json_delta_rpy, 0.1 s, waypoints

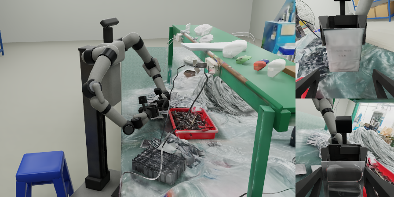R 315 -93 164, -3 99 10, 95 -1 30, 58. L 325 -43 128, -3 -100 -4, -95 4 -32, 75. Camera 900 -1702 840, -34 88 -34, 93 36 0

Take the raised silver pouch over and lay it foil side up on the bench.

{"right": {"position": {"x": 0.8, "y": 1.2, "z": 3.6}, "rotation": {"roll": 2.9, "pitch": -0.5, "yaw": 0.5}, "grip": 0.58}, "left": {"position": {"x": 3.5, "y": -2.9, "z": 2.7}, "rotation": {"roll": -2.0, "pitch": 0.9, "yaw": 0.5}, "grip": 0.85}}
